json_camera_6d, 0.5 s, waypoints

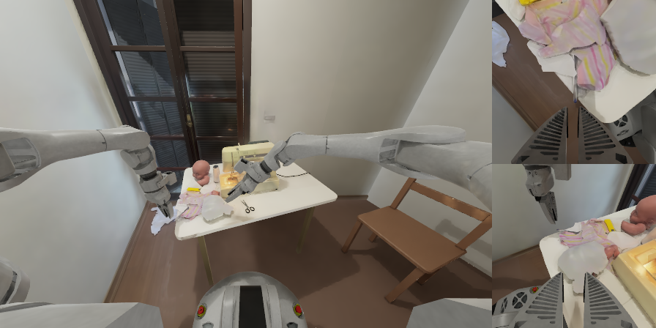R -82 160 671, -66 60 44, 18 -45 87, 38. L -377 249 673, 3 86 52, 93 17 -33, 19. Base. Camera 592, 0 -89 -46
{"right": {"position": [-0.082, 0.160, 0.671], "rotation": [-0.729, -0.657, -0.192, 0.176, -0.451, 0.875], "gripper": 0.038}, "left": {"position": [-0.377, 0.249, 0.673], "rotation": [0.376, -0.488, 0.788, 0.926, 0.173, -0.335], "gripper": 0.019}, "base": [0.000, 0.000, 0.000]}

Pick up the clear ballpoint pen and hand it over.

{"right": {"position": [-0.082, 0.159, 0.671], "rotation": [-0.730, -0.656, -0.192, 0.177, -0.452, 0.874], "gripper": 0.040}, "left": {"position": [-0.360, 0.282, 0.679], "rotation": [0.383, -0.464, 0.799, 0.923, 0.153, -0.354], "gripper": 0.018}, "base": [0.000, 0.000, 0.000]}
